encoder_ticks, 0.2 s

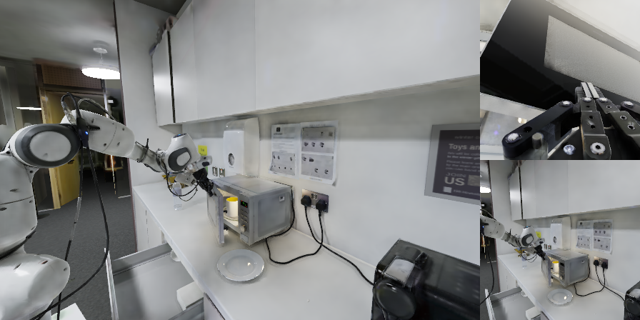R joints 30 1 -30 -113 -5 141 11, 674 -5 234, 45 -7 -89, 14 99 -1, 1. Camera -11 -701 542, 80 59 -14, 59 -81 -2
2389,2061,1709,762,1994,3654,2177,1

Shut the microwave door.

2354,2149,1705,846,2085,3677,2096,0
